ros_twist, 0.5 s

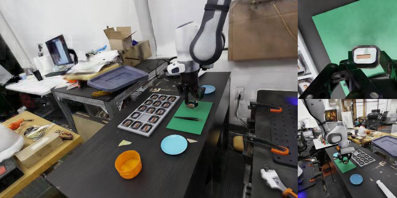R 448 -77 45, 2 1 -100, -96 29 -1, 48. Camera 225 530 450, 54 -70 -47, -84 -50 -22

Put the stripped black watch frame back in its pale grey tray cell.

twist: {linear: {x: 0.233, y: 0.127, z: 0.010}, angular: {x: 0.00, y: 0.01, z: -1.41}}
gripper: {position: 0.008}
